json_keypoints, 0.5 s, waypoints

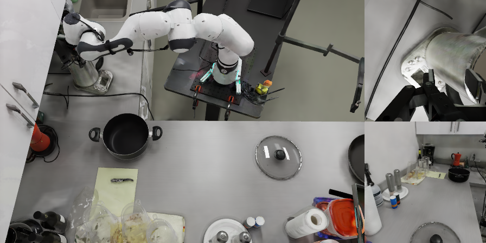R 345 -717 265, 1 -24 -97, -57 -80 19, 45. Camera 1078 138 1518, -43 -16 -89, -35 94 0
{"arm": {"points": [343.2, -688.6, 381.2, 363.3, -691.0, 258.5, 326.2, -743.4, 270.9]}}

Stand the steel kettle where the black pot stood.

{"arm": {"points": [329.4, -706.5, 393.8, 348.4, -705.2, 270.9, 307.5, -754.9, 281.4]}}
